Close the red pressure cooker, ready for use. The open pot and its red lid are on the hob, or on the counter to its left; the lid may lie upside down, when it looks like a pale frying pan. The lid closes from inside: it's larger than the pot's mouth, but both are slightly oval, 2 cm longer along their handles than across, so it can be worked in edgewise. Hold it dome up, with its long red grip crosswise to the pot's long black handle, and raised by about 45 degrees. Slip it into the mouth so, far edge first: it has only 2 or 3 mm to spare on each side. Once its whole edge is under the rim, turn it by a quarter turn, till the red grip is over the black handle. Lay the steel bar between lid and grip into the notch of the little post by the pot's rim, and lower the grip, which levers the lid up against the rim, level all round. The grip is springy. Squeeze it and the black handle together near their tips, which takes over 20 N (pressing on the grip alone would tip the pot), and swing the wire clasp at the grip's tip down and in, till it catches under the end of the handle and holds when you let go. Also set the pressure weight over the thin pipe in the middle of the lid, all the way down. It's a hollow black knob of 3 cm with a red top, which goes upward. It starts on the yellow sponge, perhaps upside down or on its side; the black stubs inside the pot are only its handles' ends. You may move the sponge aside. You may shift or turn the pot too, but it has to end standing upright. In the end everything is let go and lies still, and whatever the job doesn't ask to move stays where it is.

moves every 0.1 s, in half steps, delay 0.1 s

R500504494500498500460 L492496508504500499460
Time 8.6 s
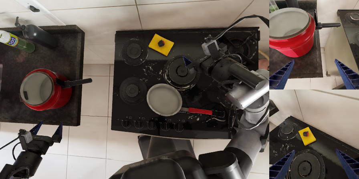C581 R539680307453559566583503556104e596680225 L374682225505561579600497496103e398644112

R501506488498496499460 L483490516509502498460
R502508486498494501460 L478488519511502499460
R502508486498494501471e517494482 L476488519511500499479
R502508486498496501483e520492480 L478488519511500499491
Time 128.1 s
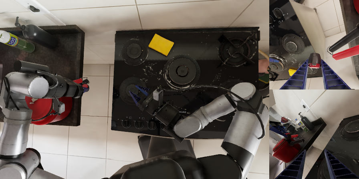C581 R470694267422507562553561560048e582661252 L416681264519598500410518541033e396614197

L473492493504494499490
L473492493504494499490
L478494496
L478496496504496499490
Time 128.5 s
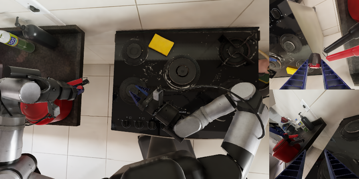C581 R470694267422507562553561560048e582661252 L411679263520598503409517538033e393614193

L475494493504494499490
L471494492504494499490
L474494495504494499490
L472494495505494497490
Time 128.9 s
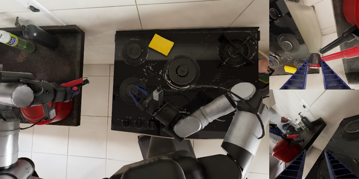C581 R470694267422507562553561560048e582661252 L405678261520598507408517534033e391613189

L472492495505494497490
L472492495504492499490
L478494496504494499490
L476494496504494499490
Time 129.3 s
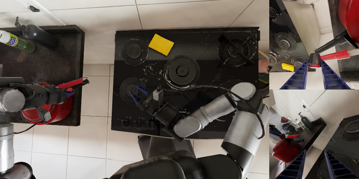C581 R470694267422507562553561560048e582661252 L400676260521597510406517530033e389613185

L474494495506494500490
L472494497506494500490
L472494495506494500490
L472492495506494500490
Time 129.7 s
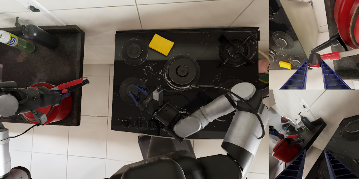C581 R470694267422507562553561560048e582661252 L395675259521597514405516527033e388613182

L472492495506494500490
L474494495504494499490
L476494496504494501490
L476494496506494502490
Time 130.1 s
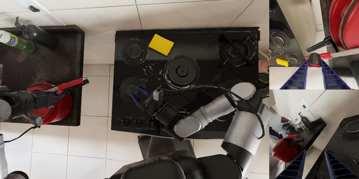C581 R470694267422507562553561560048e582661252 L389674257520596518404515523033e386613178

L474494495506494500490
L472494495506494500490
L472492497508494502490
L470492494508494502490
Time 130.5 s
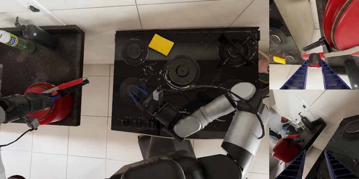C581 R470694267422507562553561560048e582661252 L383672256518595524403514520033e385613174

L472492495506496500490
L472492495506496500490
L476492496506494502490
L476494496508494502490
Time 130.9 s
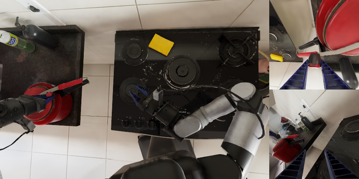C581 R470694267422507562553561560048e582661252 L378671255517594528402513517033e385613170

L474494495508496502490
L471492492508496502490
L472490495508494502490
L472492495508494502490
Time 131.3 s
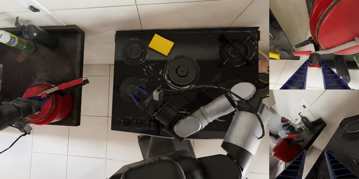C581 R470694267422507562553561560048e582661252 L373670253515593533402511515033e384613167

L474492495508496502490
L472492495508496502490
L476492496508496502490
L474492495508496502490
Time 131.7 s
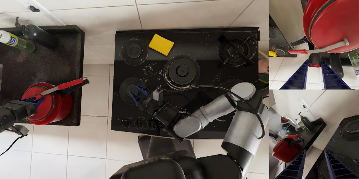C581 R470694267422507562553561560048e582661252 L367668252512591539401508511033e384613163

L474492495510496503490
L470492494510496503490
L471494492507496504490
L472494495507494504490
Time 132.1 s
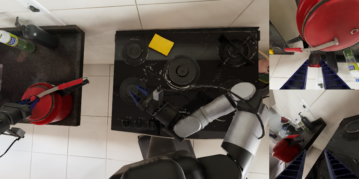C581 R470694267422507562553561560048e582661252 L363666251510589544401506510033e383613159

L474494495508496502490
L477496494508498502490
L477496494508496502490
L481498495506496502490
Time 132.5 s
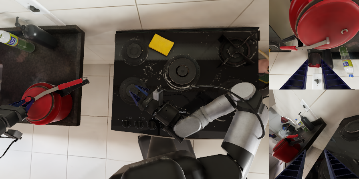C581 R470694267422507562553561560048e582661252 L357665250507587549400504507033e383613156

L485502496
L486506496503498503490
L486508498
L488508497504498501490
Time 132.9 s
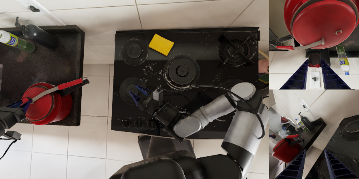C581 R470694267422507562553561560048e582661252 L355666249505586551400502506033e383614154

L488506497
L489506495502498501490
L490506499504498501490
L488506499
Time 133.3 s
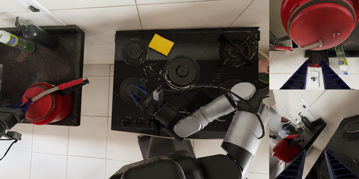C581 R470694267422507562553561560048e582661252 L353666249504584554400502505033e383614153

L491508496501498502490
L488506497
L490506497502498501490
L490504499504498501490
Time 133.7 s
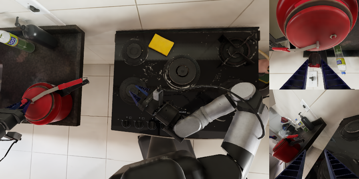C581 R470694267422507562553561560048e582661252 L351668249503584554400501504033e384614152

L490504497
L491506496504498501490
L488506497
L493506496
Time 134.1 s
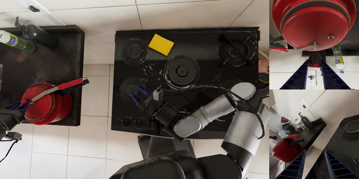C581 R470694267422507562553561560048e582661252 L349669248502583556400501503033e384614151

L498502501
hold
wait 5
L501502496501500498490
L502504494502500494490
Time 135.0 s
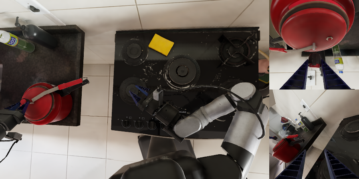C581 R470694267422507562553561560048e582661252 L349669248502582557400501503033e384614151

L500506492503500495490
L498504491
L499506496
L500508500
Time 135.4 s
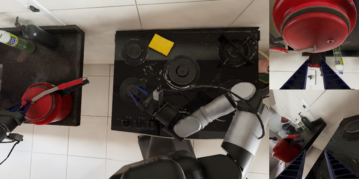C581 R470694267422507562553561560048e582661252 L349670247504581558400503503033e384614150

L500510500
L500510500
L500506500
L502506499
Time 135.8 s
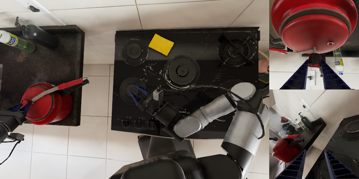C581 R470694267422507562553561560048e582661252 L349671247504581558400503502033e384614150

L501510498
L501510498
L500500500
hold
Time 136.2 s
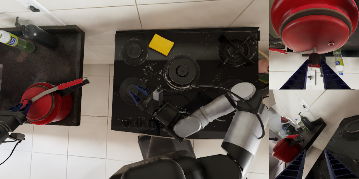C581 R470694267422507562552561560048e582661252 L349672247504581558400503502033e384615150

hold
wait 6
L500504500
L499506502
L500510500
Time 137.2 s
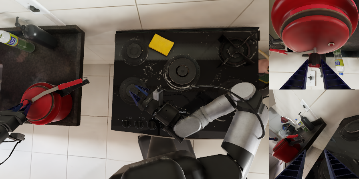C581 R470694267422507562552561560048e582661252 L349672247504581558400503503033e384615150

L500514500
L500500500
L500500500500500500490
hold
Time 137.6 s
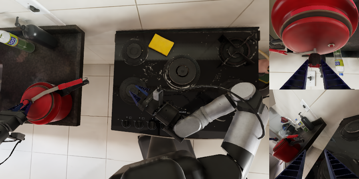C581 R470694267422507562552561560048e582661252 L349672247504581558400503503032e384615150

hold
hold
hold
L499502498
L500502494
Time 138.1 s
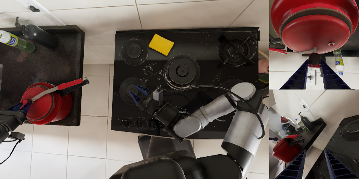C581 R470694267422507562552561560048e582661252 L349672248504581559400503503032e384615150

L499504496
L501506498
L500510500
L500512500
